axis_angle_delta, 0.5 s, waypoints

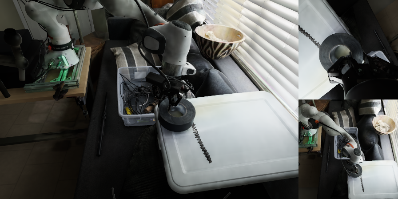R 519 -580 69, -14 -9 -99, -76 64 5, 43. Camera 366 -1152 624, 11 75 -66, 99 -15 0

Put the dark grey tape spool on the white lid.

position: 1.9 0.3 0.4; rotation: 0.56 -0.78 0.27 2.8; gripper: 0.3
